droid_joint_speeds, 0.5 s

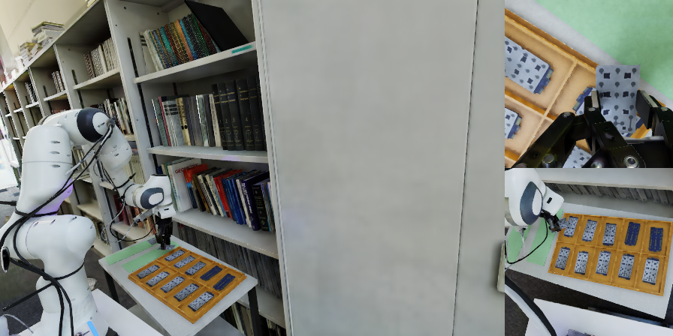R joints 22 20 -3 -136 17 153 71, 466 168 33, -8 9 -99, 92 40 -3, 42. Camera -245 -837 643, 81 53 -25, 52 -84 -12

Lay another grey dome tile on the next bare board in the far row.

[-0.29, -0.05, 0.00, -0.08, -0.05, -0.02, -0.70, 0.66]
